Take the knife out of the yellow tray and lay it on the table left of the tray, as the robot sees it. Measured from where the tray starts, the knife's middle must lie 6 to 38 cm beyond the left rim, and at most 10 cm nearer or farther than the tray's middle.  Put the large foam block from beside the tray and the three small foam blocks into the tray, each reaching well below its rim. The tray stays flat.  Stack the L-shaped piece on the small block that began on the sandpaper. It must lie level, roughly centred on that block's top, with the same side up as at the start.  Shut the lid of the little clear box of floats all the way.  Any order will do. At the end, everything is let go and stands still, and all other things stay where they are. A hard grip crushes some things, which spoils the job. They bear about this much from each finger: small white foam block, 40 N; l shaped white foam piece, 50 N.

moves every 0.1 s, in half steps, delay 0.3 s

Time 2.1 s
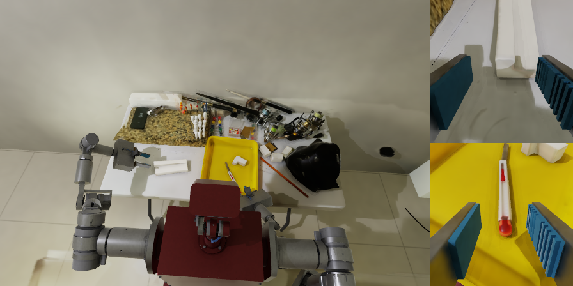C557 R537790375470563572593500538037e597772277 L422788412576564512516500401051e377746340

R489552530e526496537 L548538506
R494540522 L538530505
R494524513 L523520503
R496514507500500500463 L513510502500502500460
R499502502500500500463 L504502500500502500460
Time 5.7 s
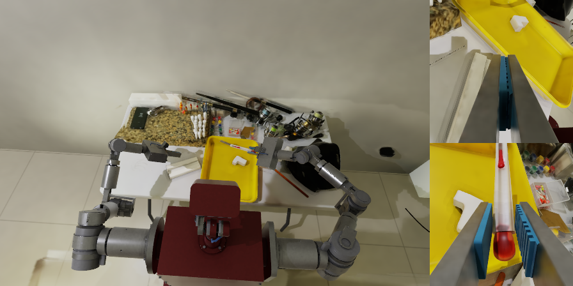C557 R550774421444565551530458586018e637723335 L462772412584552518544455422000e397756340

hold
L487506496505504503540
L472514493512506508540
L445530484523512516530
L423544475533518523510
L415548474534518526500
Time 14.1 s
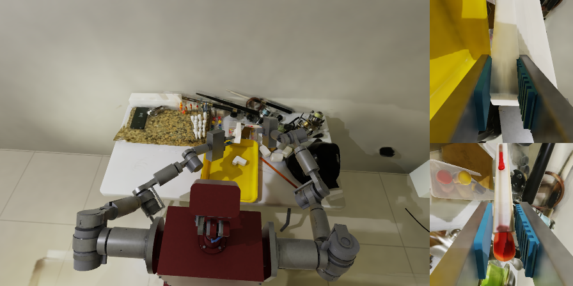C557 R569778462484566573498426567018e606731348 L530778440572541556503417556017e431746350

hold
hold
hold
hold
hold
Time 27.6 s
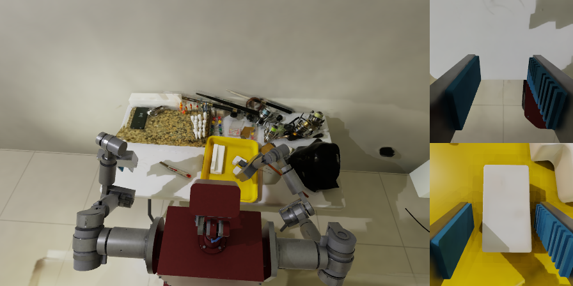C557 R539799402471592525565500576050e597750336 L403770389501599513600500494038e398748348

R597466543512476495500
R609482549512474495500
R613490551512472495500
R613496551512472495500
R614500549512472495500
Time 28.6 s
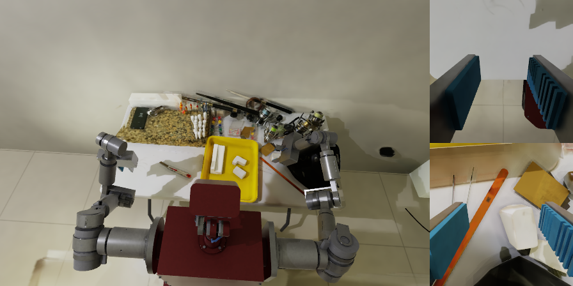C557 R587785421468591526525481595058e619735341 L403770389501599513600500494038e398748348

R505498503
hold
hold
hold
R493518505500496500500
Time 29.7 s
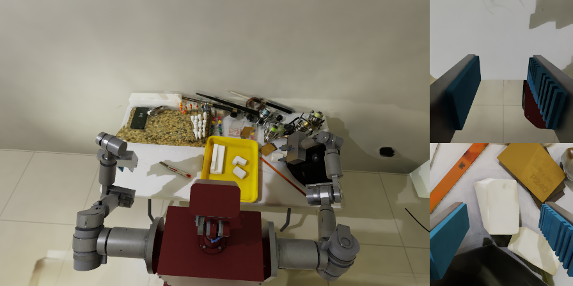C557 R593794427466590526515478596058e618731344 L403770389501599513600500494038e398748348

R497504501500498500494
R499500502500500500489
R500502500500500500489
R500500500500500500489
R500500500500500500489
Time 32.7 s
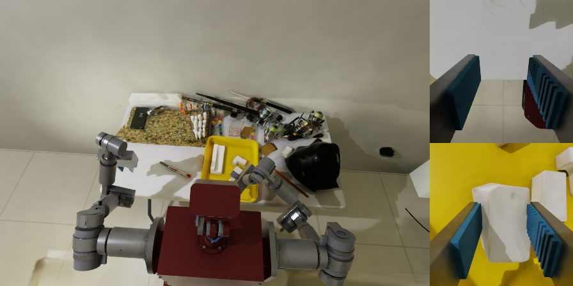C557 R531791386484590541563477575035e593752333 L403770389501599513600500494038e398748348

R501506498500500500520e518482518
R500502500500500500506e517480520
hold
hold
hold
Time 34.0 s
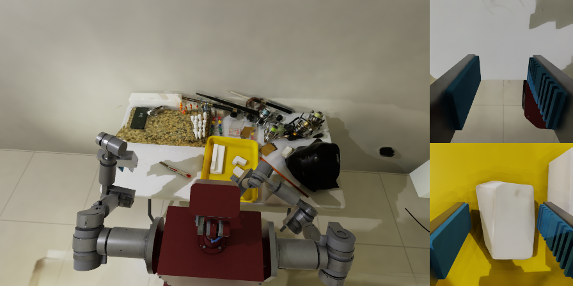C557 R532798386485590540563478575054e599751334 L403770389501599513600500494038e398748348

R563448540512538504500e524476519
R583476563515552505500e534484508
R591486569518554504500
R591492569518556504500
R591494569518556504500
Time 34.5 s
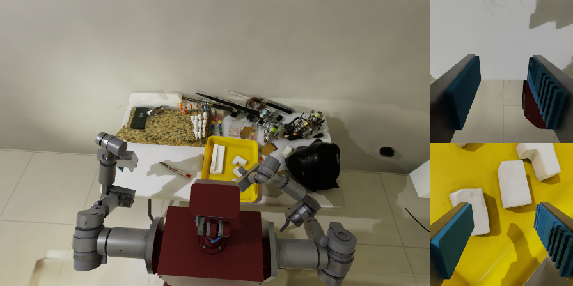C557 R542784391492587548578476557050e601746338 L403770389501599513600500494038e398748348

R589494568517556506500e522474515
R590500567517556506500e519468520
R593502568516554503500
R593510566516554503500
R592516563518556504500
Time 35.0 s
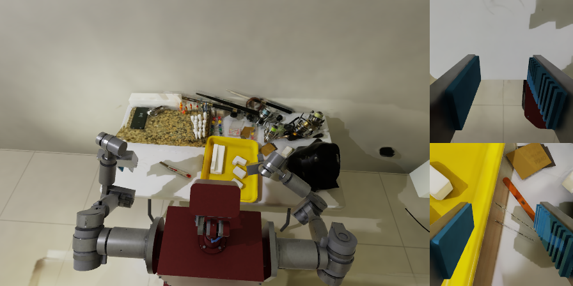C557 R567783410518579559597476503050e606744339 L403770389501599513600500494038e398748348

R586518560518552504500
R587520559515552505500
R561514543512536504500
R533508528508522502500
R516504512502510501500e492480512
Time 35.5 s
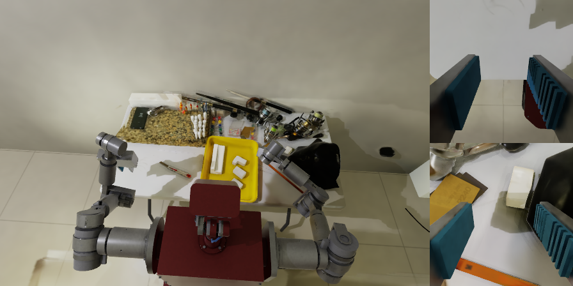C557 R593787427545571554585484449050e606737344 L403770389501599513600500494038e398748348

Re504486506
hold
hold
hold
R508518506500504500500
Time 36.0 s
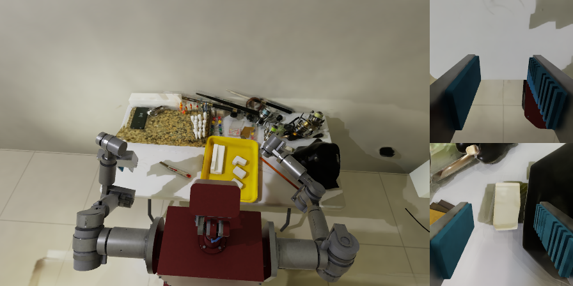C557 R599789432552569550577487438050e601732348 L403770389501599513600500494038e398748348

R519534512
R530544521500504500500
R535550533e479490507
R525538526e485486508
R518522518
R509512509502500501494
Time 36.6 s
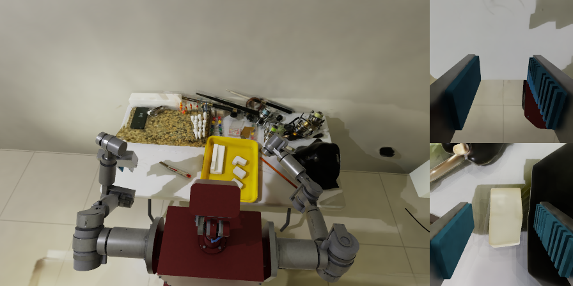C557 R605796437553569549575488435050e599732348 L403770389501599513600500494038e398748348

R501504503500500500494
R502500501500500500489
R500500500500500500489
R498502499500500500489
R500500500500500500489
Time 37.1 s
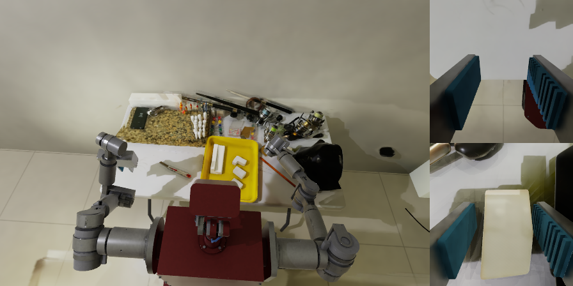C557 R608801440553569549575488435042e596731349 L403770389501599513600500494038e398748348

R500500500500500500489e503492504
R500500500500500500489
R502500501500500500489
R500500500500500500494
R500500500500500500494
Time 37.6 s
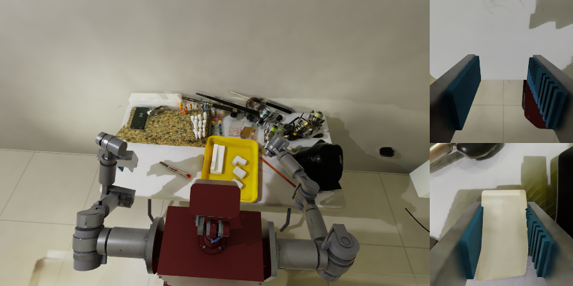C557 R608801440553569549575488435028e596731349 L403770389501599513600500494038e398748348

R500500500500500500494
R500500500500500500504
hold
R498480499
R496460498
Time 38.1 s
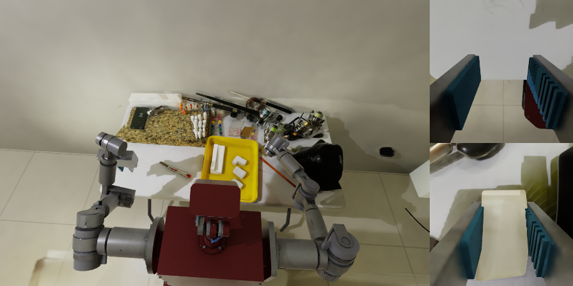C557 R608801440553569549575488435028e597730349 L403770389501599513600500494038e398748348

R496426498500492500500
R496400498500484500500
R460422500500480500500
R421452501500476500500
R389478499500474500500
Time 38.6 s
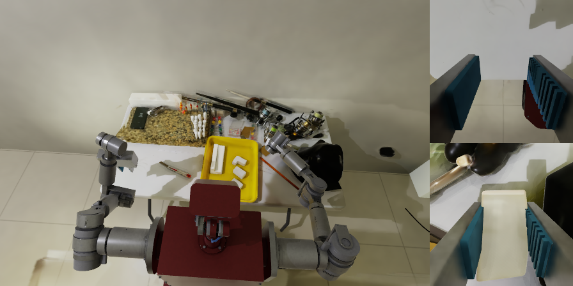C557 R606787439550570552579488440028e602727350 L403770389501599513600500494038e398748348

R376496499500474500500
R368500497500474500500
R368500497500474500500
R368500497500474500500
R368502497500474500500
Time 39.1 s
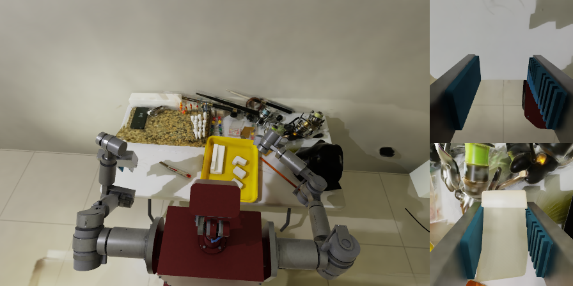C557 R581779440538569562590488458028e600725351 L403770389501599513600500494038e398748348

R394528499500480500500
R420552499502484501500
R459570498500492500500
R492582498
R496560498
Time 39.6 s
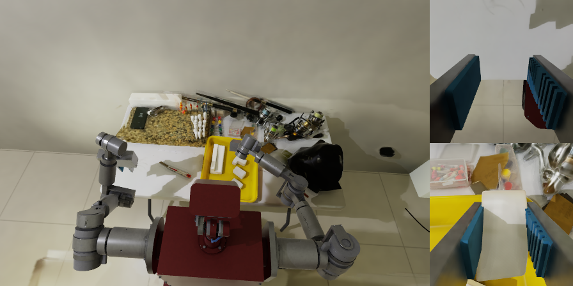C557 R549783439523569569597488479028e583726351 L403770389501599513600500494038e398748348

R501536498e494498499
R500518500500498500520e499488506
R500506500500498500520
R502500501503500499506
hold
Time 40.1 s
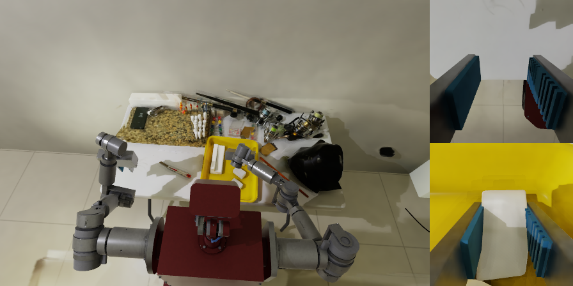C557 R545799438522570568597488481034e577731347 L403770389501599513600500494038e398748348

hold
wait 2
R498482495
R495462488
R495446478494488499500
R496436467489476499500
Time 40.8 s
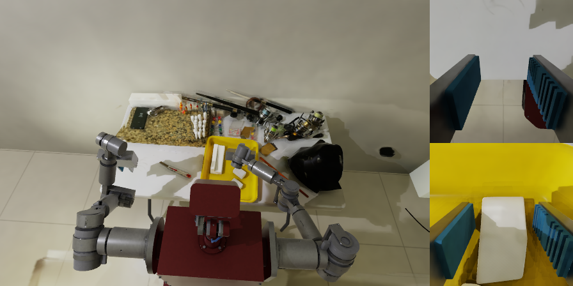C557 R545799438522569569597488481047e579730348 L403770389501599513600500494038e398748348

R504452464483458498494
R507474463477442497494
R511488465476440499500e591518482
R511496470476438499500e569520478
R509502469474438498500
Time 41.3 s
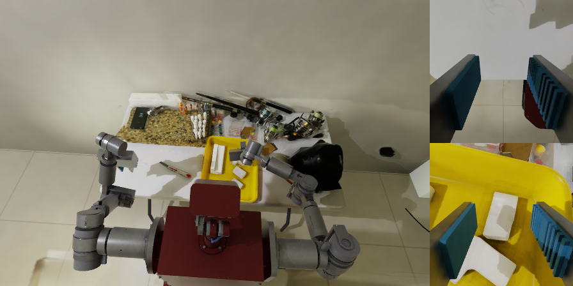C557 R544787430505576565598485510044e595726351 L403770389501599513600500494038e398748348

R506502470474440498500
R506502470476442499500e501504498
R506500470476442499500e480504504
R502500479482460500500
R499500484489476499500
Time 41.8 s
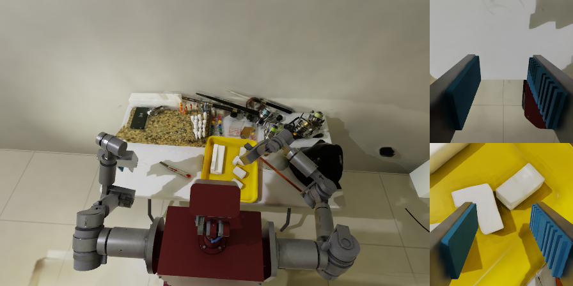C557 R546785422475589539573491568043e610727348 L403770389501599513600500494038e398748348

R502500492496488500500
hold
hold
hold
hold
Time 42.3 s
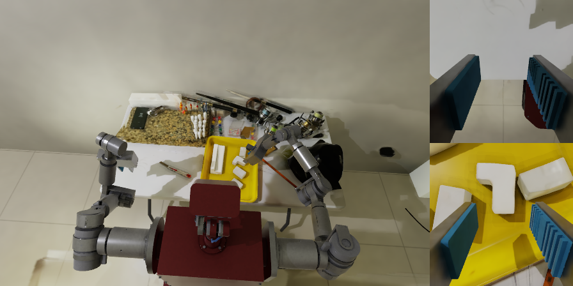C557 R547786417468593520551500586043e606726349 L403770389501599513600500494038e398748348

R500520500500502500500
R502538501500504500500
R493554505
R484564510
R485550508
R488532505
R494516504500502500494e479514497
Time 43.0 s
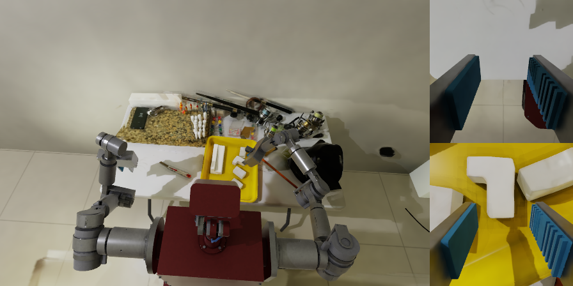C557 R546794418468592521553500585043e604729349 L403770389501599513600500494038e398748348

R497506501500502500494e487512496
R498502499500500500489
R498500499500500500489
R500500500500500500489
R500502500500500500489
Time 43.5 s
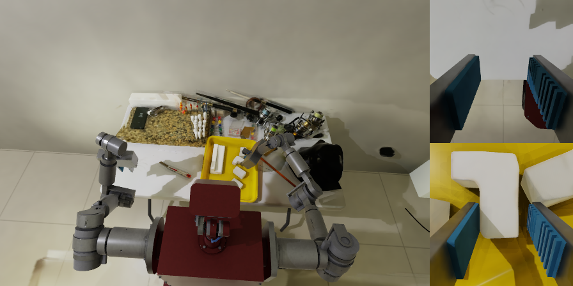C557 R544800420468592521554499584035e599733348 L403770389501599513600500494038e398748348

R500502500500500500489
R500500500500500500489
R500500500500500500489
R500500500500500500494
R500478500500500500494
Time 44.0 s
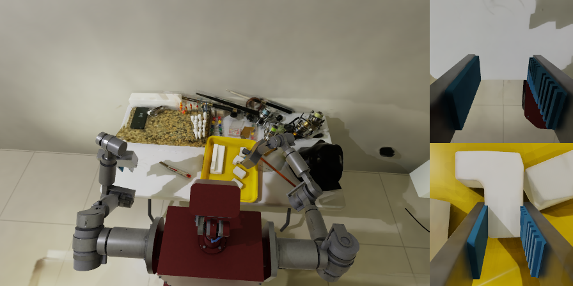C557 R544800420468592521554499584023e599732348 L403770389501599513600500494038e398748348

R500454500500500500494
R498436481500500500504
R498418468
R499454435
R495492406
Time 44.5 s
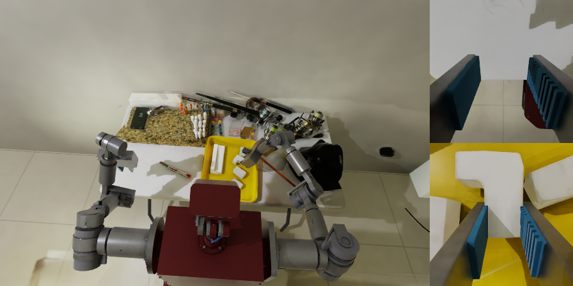C557 R543792417468592520554500584023e602732347 L403770389501599513600500494038e398748348

R498526437e511552468
R502544479e490546475
R499534493
R501522498
R500512500500500500523
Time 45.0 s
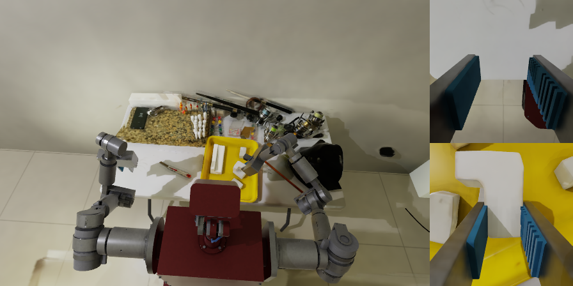C557 R543790403468592521554500584024e609737343 L403770389501599513600500494038e398748348

R499504502500500500523
R500500500500500500507e490508497
Re490508497
hold
hold
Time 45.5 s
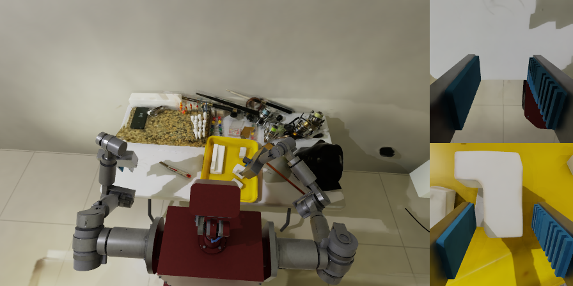C557 R543793403468592521554500584046e608740342 L403770389501599513600500494038e398748348

hold
hold
R506476496
R512452493
R519424489505500509500
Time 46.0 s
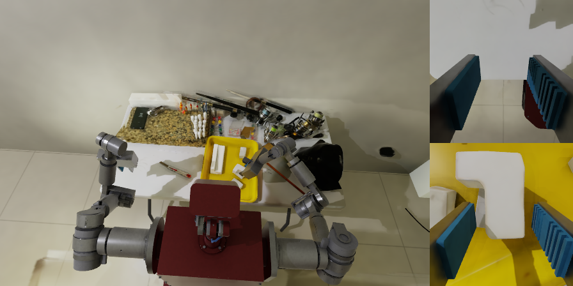C557 R543793403468592521554500584046e608741341 L403770389501599513600500494038e398748348

R522398486511500519500
R521416490513500520500e534512481
R514440494512500517500e520518478
R506472496505500507500
R503496499
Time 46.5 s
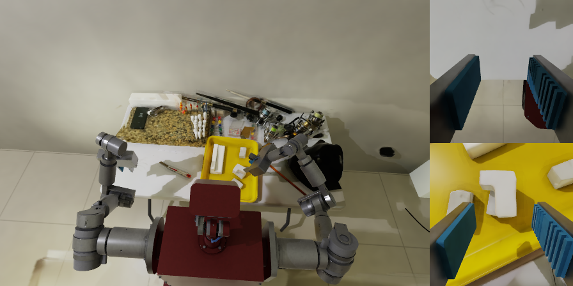C557 R547775400459588525553500585046e614739340 L403770389501599513600500494038e398748348

hold
hold
hold
hold
hold
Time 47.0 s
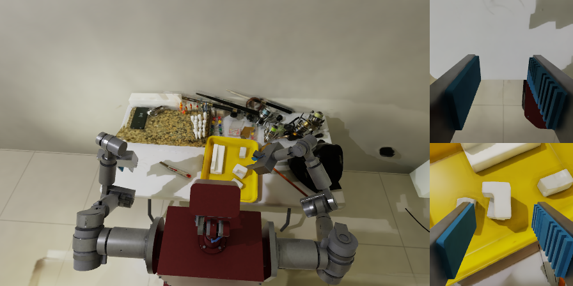C557 R548769399455585529553500585046e617741338 L403770389501599513600500494038e398748348

hold
hold
hold
hold
hold
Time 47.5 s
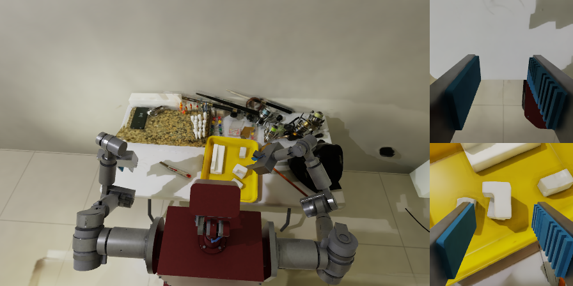C557 R548769399455585529553500585046e617741338 L403770389501599513600500494038e398748348

hold
hold
hold
hold
hold
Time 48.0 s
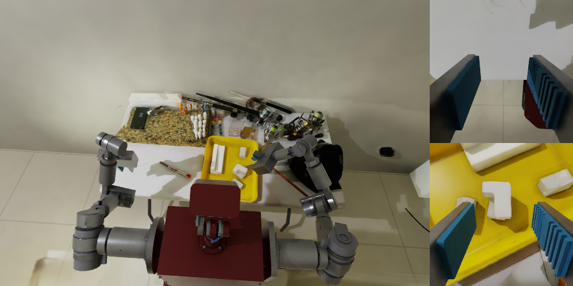C557 R548769399455585529553500585046e617741338 L403770389501599513600500494038e398748348

done
